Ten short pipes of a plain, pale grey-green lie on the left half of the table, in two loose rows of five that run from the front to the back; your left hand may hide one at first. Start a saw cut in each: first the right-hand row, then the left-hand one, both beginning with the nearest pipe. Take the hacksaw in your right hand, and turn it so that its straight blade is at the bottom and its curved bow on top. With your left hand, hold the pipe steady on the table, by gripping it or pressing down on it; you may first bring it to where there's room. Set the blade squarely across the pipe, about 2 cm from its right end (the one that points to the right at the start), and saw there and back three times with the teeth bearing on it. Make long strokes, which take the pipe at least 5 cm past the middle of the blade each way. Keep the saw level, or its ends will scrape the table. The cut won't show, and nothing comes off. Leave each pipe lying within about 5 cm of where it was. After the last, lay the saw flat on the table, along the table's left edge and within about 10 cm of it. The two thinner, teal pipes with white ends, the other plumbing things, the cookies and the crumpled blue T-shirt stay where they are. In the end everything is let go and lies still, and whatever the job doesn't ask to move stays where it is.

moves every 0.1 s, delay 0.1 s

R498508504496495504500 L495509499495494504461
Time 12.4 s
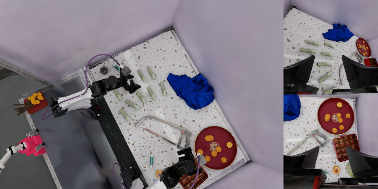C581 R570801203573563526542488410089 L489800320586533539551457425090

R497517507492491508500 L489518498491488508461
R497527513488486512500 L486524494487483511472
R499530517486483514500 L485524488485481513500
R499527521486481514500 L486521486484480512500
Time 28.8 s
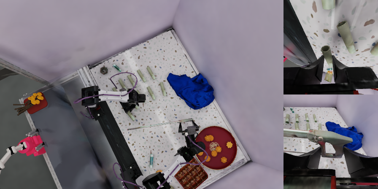C581 R566817260485517598597484517071 L472849275479596481584528546026

L543491501506512489490
L545491501506512489490
L547491501506512488490
L548491501506512487490
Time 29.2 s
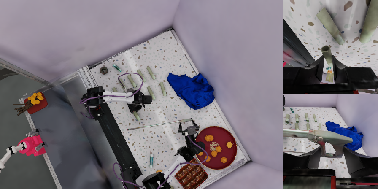C581 R566817260485517598597484517071 L484848275484598486590520539026

L548491501506513487490
L549490501506513486490
L551490501506513486490
L550491500506512486490
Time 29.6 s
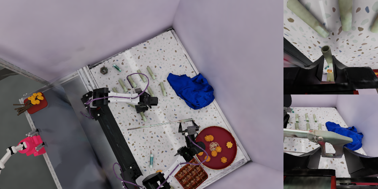C581 R566817260485517598597484517071 L496847275492599491595510531026

L550490500507512486490
L550490500507512486490
L551489500507512485490
L552489501507512485490
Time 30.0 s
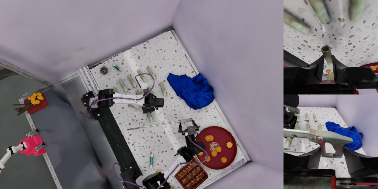C581 R566817260485517598597484517071 L508846274500600496598501522026

L551490500506512486490
L551490499506512486490
L546497495505510489490
L540503491505509493490
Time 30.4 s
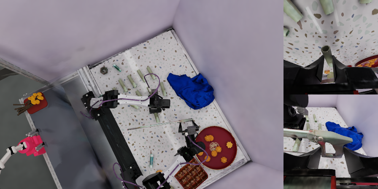C581 R566817260485517598597484517071 L521846274509600499599491513026

L531512486503506498490
L522518484502504502490
R501504499503500499490 L514521486501503504490
R502509499505500498490 L511519489501502504490
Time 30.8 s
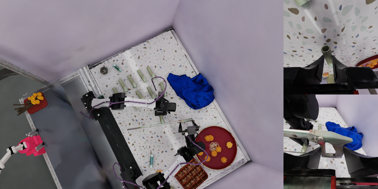C581 R566817260485516598597484517071 L530852270509600499599491507026

R501520498505500499490 L510515492
R497536496503500502490 L509511493500501501490
R496538495500500504490 L508504494
R497542494499500506490 L509502494
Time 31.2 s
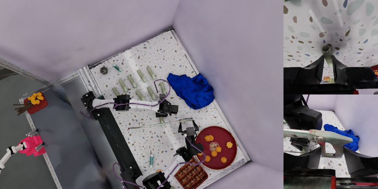C581 R567817261487511598596478516071 L531860268502600500600498506026

R498540494498500506490 L508504494500500499490
R498537493499500506490 L507506494
R498537493498500506490 L507508494
R498537492498500507490 L507509494
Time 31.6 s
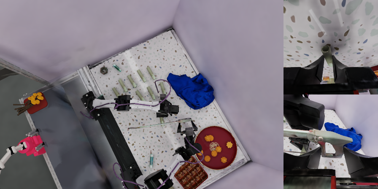C581 R566822260486510599597480515071 L531860268502600500600498506026

R497535492497500506490 L507510494
R497533493497500506490 L507511494
R497532492497500506490 L507511494
R496533493496500507490 L507511494
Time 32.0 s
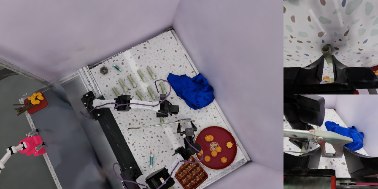C581 R566826260486509599597481515071 L531860268502600500600498506026

R496535492496500508490 L506511494
R496534492496500508490 L506511494
R496531492496500507490 L506511494
R496528492496500507490 L506511494
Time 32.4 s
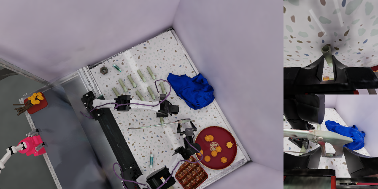C581 R566828260486510599597482515071 L531860268502600500600498506026

R496526493496500506490 L506511494
R496526493496500506490 L506510494
R496526493496500506490 L506511494
R496524494497500506490 L506511494
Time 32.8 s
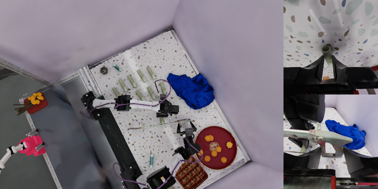C581 R566829259486510599597483515071 L531860268502600500600498506026

R497517496498500504490 L506511494
R498507498 L506510494
R499497500 L506510494
R500494501 L506510494
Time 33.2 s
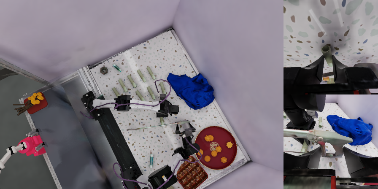C581 R565836258486513598598489515071 L531860268502600500600498506026

R500495501 L506511494
R500496500 L506511494
R500496500 L506510494
R500497500 L506510494
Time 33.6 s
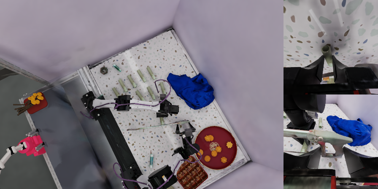C581 R565835258486512598598488516071 L531860268502600500600498506026

R500497500 L506510494
R500497500 L506510494
R501497500 L506509494500501500509
R501497500 L506507494
R501497500 L505507494
R501497500 L504507495
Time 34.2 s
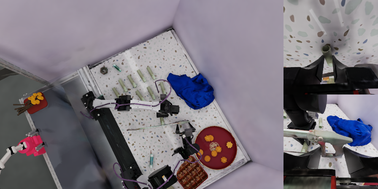C581 R565835258486512598598488516071 L532860268501600499600499506026

R500497500 L504507495
R500497500 L504507495
R500497500 L504508495
R500497500 L504507495
R500497500 L504507495
R500498500 L504507495
R500498500 L504507495
R500498500 L504507495
L504507495
L504507495
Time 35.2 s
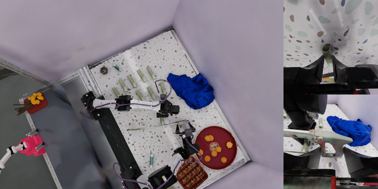C581 R565835258486512598598488516071 L532860268501600499600499506026

L504507495
L504507495
L504507495
L504498498500500497514
L505489501499500495512
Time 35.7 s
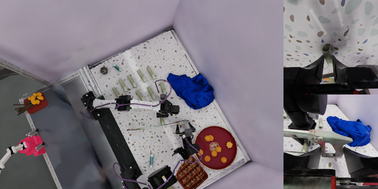C581 R565835258486512598598487516071 L532860268501600499600499506028

L504490501499500495509
L503488503499500496500
L505486503500500495500
L505485503500500495500
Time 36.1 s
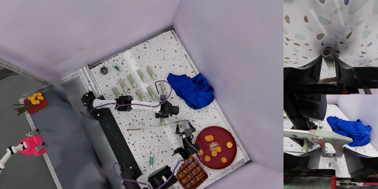C581 R565835258486512598598487516071 L531863267500600499600500505039

L505487502500500496500
L503489502500500497500
L502492502
L503494502
L502494502
L502494502
L502494502
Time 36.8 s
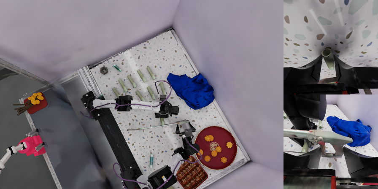C581 R565835258486512598598487516071 L531863267501600499600499505039

L502494502
L501494502
L501494502
L501494502
L501494502
L501492502500500499462
L501491502500500499462
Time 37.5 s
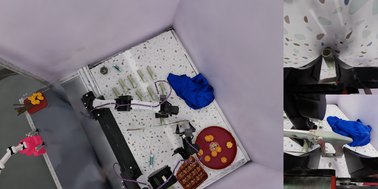C581 R565835258486512598598488516071 L531863267501600499600499505032

L502491502500500499475
L502491502500500498475
L503491502500500498475
L503491502
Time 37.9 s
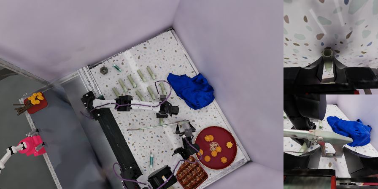C581 R565835258486512598598488516071 L531863267501600499600499505026

L503491502
L502491502
L502491502
L502491502
L502492502
L502492502
L502492502
L502492502
L502492501
L502493501
L502494500
L501494500
L501494500
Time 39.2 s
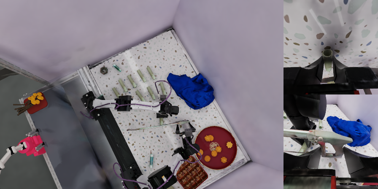C581 R565835258486512598598488516071 L531863267501600499600499505026

L501496500
L501498500
hold
hold
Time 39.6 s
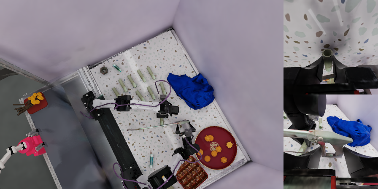C581 R565835258486512598598488516071 L532861267503600499600497505026

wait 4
L501504499500497500490
L503507498500494500490
L505509497500492500490
L505510497500491500490
L504512496500492500490
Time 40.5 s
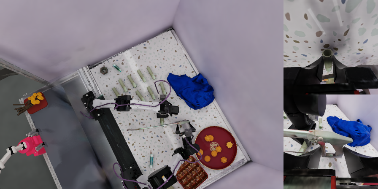C581 R565835258486512598598488516071 L532861267503600499600497508026

L503515495501493501490
L502515495501494501490
L500515495501496502490
L500515495501497501490
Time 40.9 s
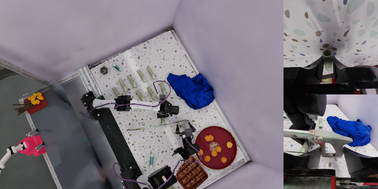C581 R565835258486512598598488516071 L533861267504600499599497513025

L500515495
L500515496
L498515496501498502490
L497515496501498503490
